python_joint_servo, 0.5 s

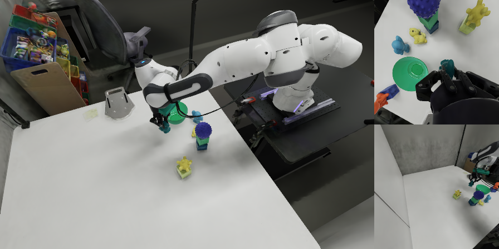R joints 22 65 -52 -84 61 110 13, 653 -147 140, -9 19 -98, 84 54 3, 29. Camera 774 399 894, -24 -54 -81, -91 41 0
arm.servo_j([0.391, 1.138, -0.911, -1.465, 1.061, 1.912, 0.226])
arm.gripper.move(0.029)

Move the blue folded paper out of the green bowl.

arm.servo_j([0.304, 1.344, -0.837, -1.256, 1.111, 1.956, 0.327])
arm.gripper.move(0.000)
